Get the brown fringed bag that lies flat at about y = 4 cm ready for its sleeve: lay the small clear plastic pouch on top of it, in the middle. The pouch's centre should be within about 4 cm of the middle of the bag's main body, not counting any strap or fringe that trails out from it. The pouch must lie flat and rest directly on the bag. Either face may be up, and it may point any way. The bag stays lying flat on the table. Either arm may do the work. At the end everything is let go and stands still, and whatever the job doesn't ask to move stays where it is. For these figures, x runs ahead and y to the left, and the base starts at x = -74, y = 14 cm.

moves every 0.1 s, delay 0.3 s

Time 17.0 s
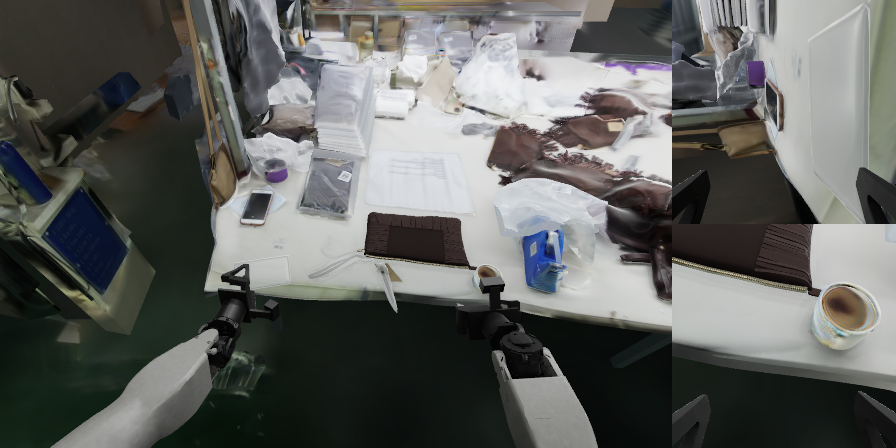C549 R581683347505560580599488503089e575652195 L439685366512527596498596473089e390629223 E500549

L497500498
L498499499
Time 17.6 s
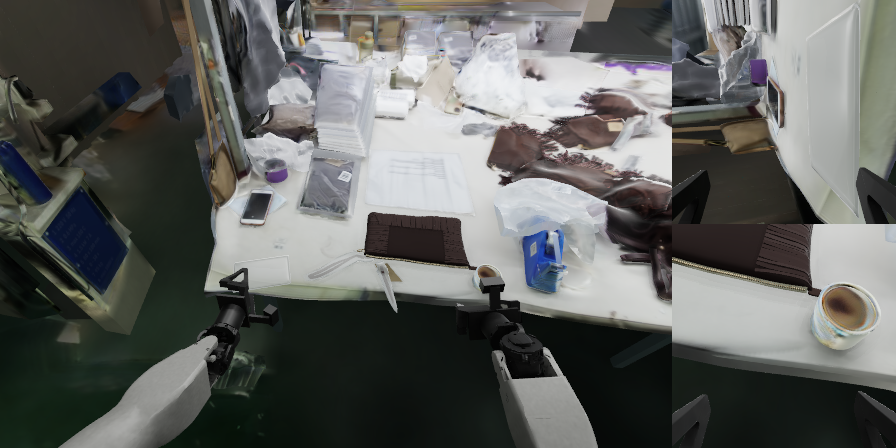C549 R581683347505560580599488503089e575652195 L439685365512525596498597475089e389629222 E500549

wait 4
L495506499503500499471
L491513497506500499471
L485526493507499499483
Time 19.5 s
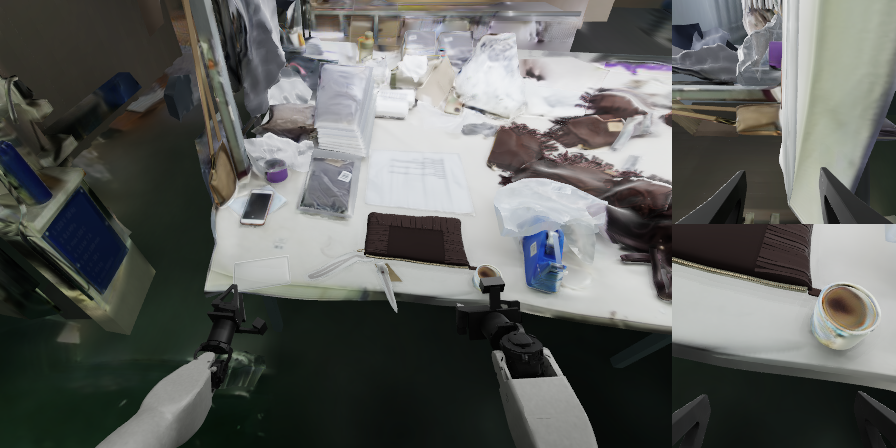C549 R581683347505560580599488503089e575652195 L428700369510501599500600499038e403638226 E500549

L504498510
L504500509
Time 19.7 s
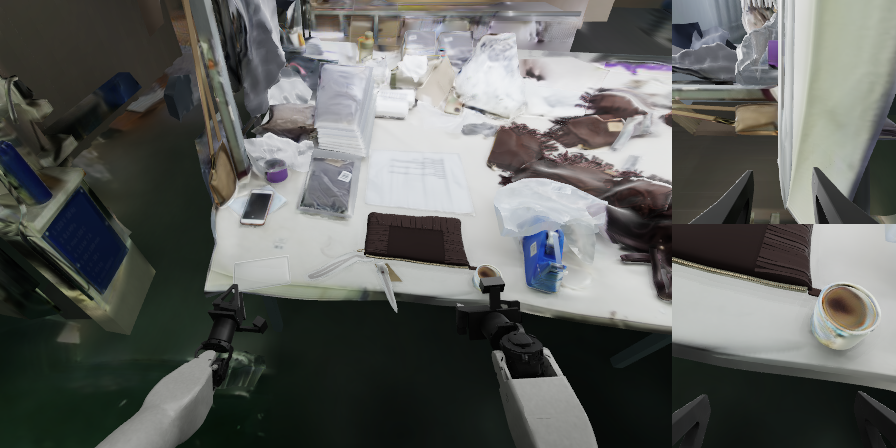C549 R581683347505560580599488503089e575652195 L428700370510500599500600500035e404639228 E500549

L503501506501501499464
L504500503501501499464
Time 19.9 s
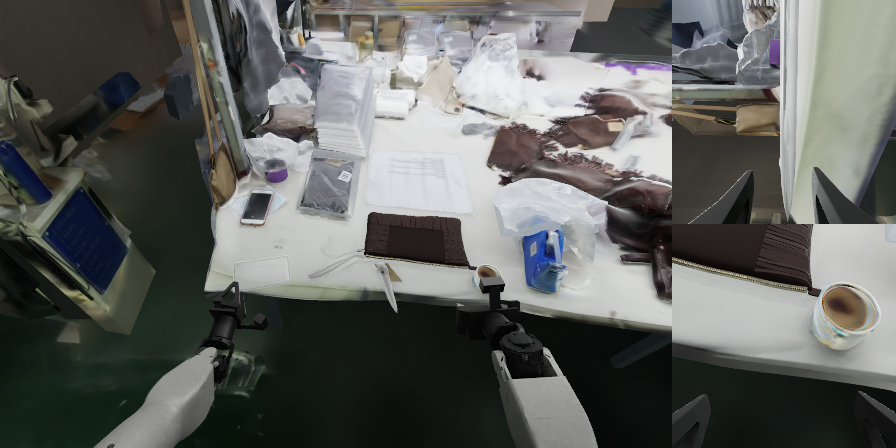C549 R581683347505560580599488503089e575652195 L428700372510500599500600500035e405639229 E500549

L504500502500501500478
L503500501499501500494
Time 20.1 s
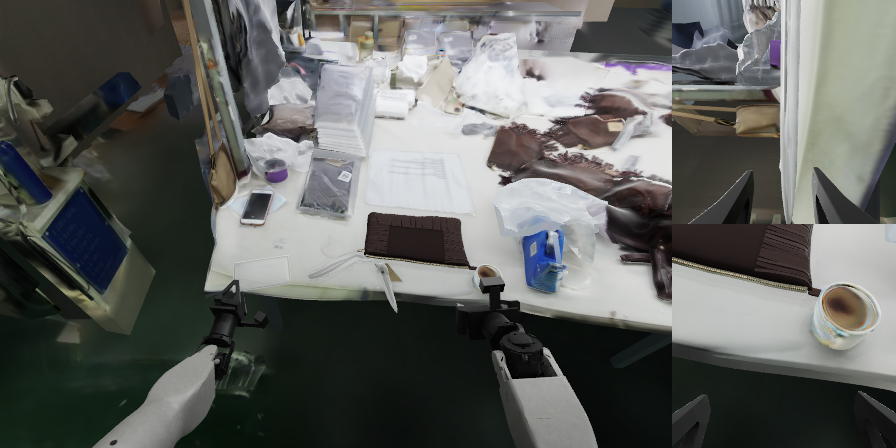C549 R581683347505560580599488503089e575652195 L428700373510499599501600500022e406639230 E500549

L502500501500500500494
L502500502500500500495
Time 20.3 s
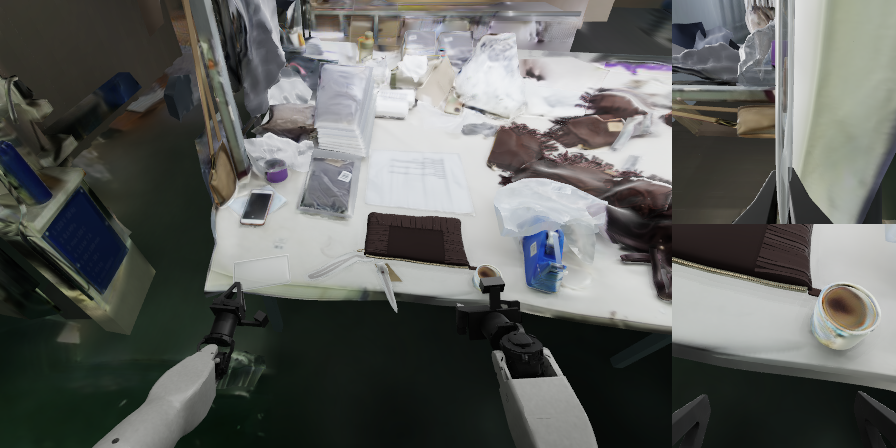C549 R581683347505560580599488503089e575652195 L429700373511499599501600501006e406639230 E500549

L502499502
L502499501
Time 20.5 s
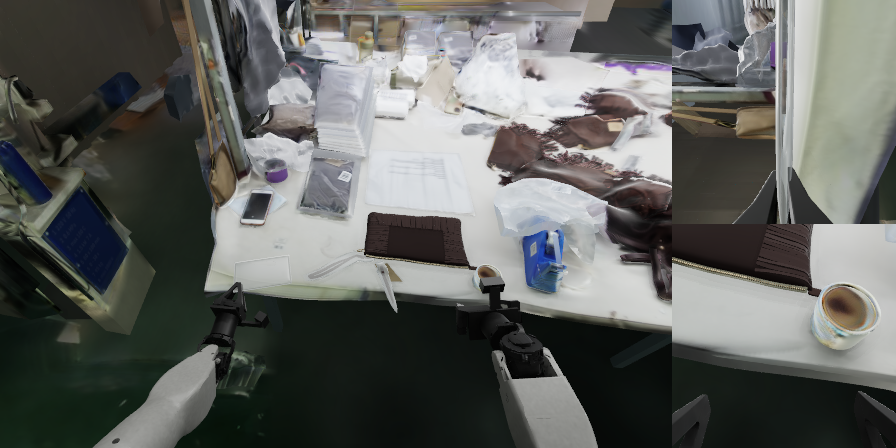C549 R581683347505560580599488503089e575652195 L429700373511499599501600500006e406639230 E500549

hold
hold
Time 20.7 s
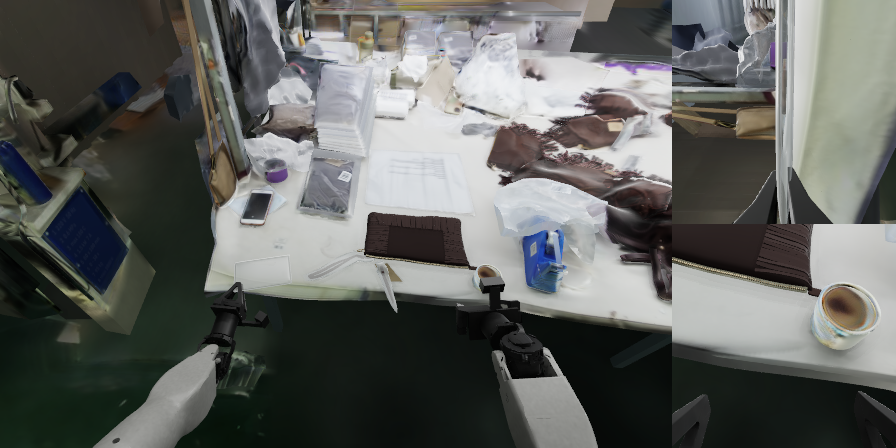C549 R581683347505560580599488503089e575652195 L429700373511499599501600501006e406639230 E500549

hold
L500491501
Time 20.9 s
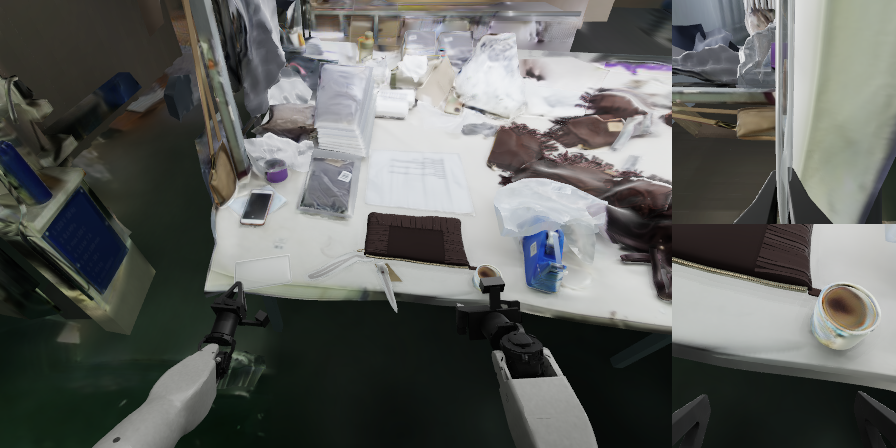C549 R581683347505560580599488503089e575652195 L429699373511500599501600500006e406639230 E500549

L500482503499500500495
L503468506498500500495
L500459507497500500495
L513461509497501501495
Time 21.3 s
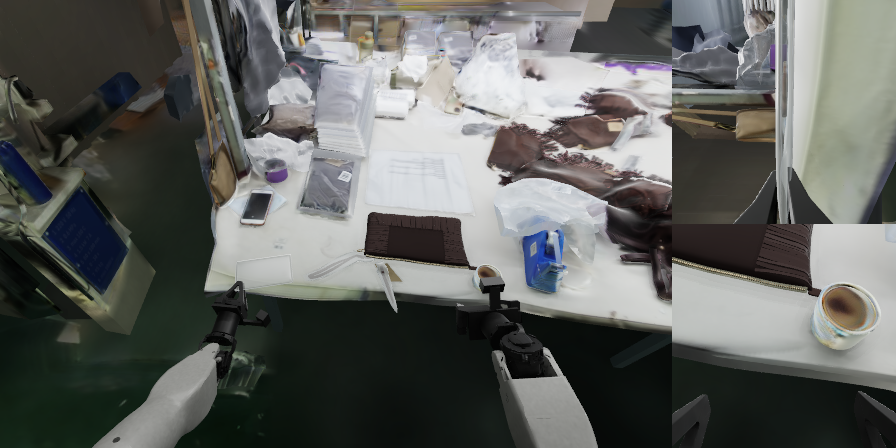C549 R581683347505560580599488503089e575652195 L432695374512501599501600499006e404638230 E500549

L527467511496503501495
L542479512496504501495
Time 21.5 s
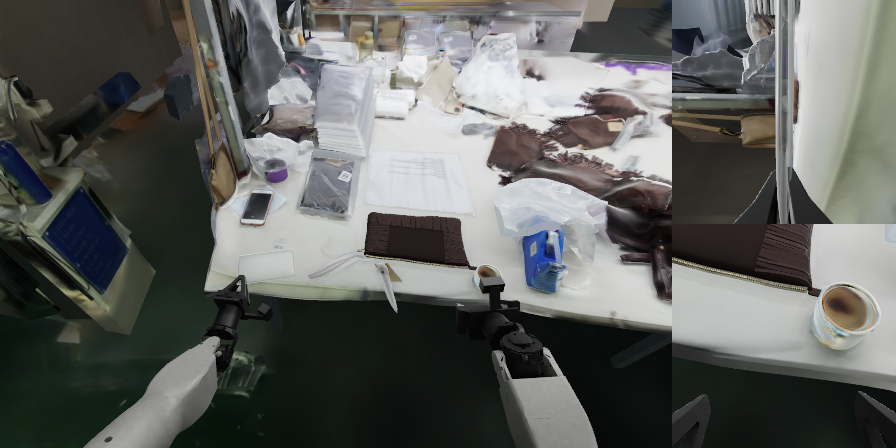C549 R581683347505560580599488503089e575652195 L432688376512504599501600496006e400636229 E500549

L553485513496505500495
L556488515496505500495
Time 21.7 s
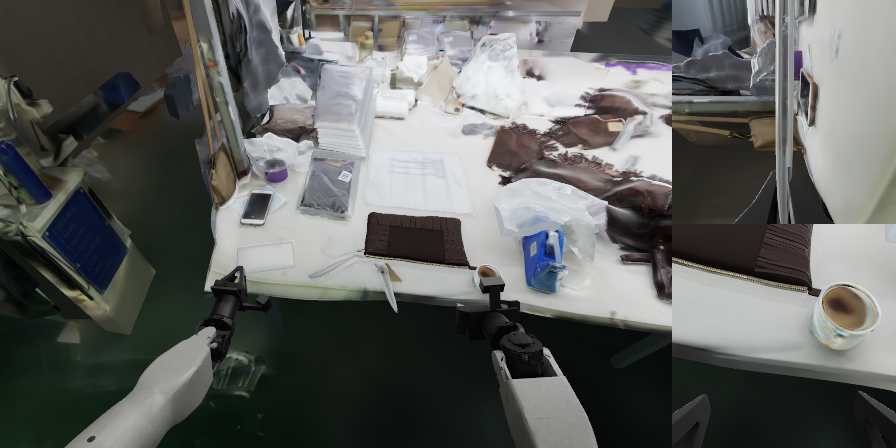C549 R581683347505560580599488503089e575652195 L434684377512507599500600493006e398635229 E500549

L558488516495505500495
L560487518495505501495
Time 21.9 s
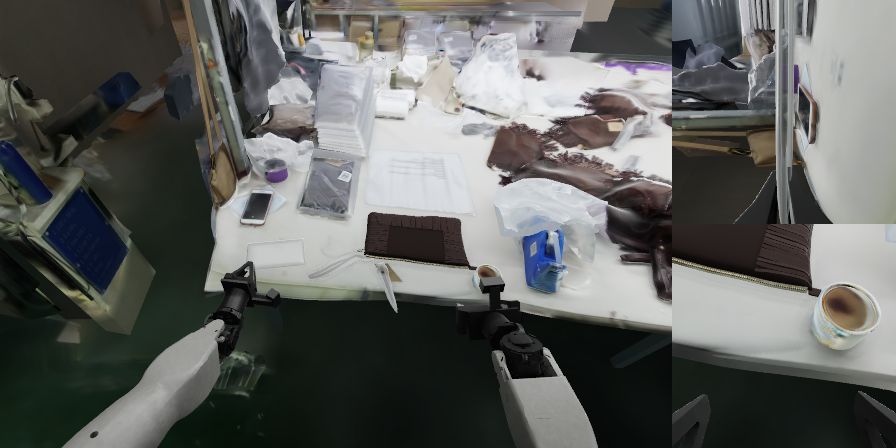C549 R581683347505560580599488503089e575652195 L447682379517511598498599489006e400635232 E500549

L562486519496505501495
L565488521496506500495
